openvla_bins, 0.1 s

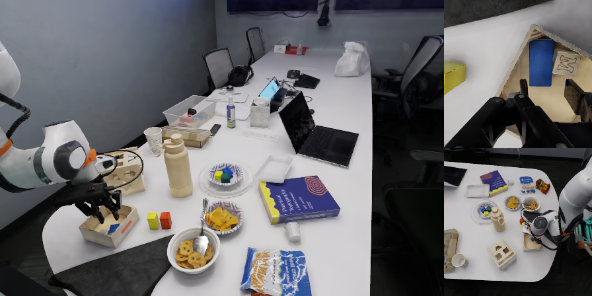R -371 231 798, 18 87 47, -98 22 -3, 45. Camera 677, -4 -85 -53

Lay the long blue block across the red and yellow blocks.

128 128 128 128 128 128 130
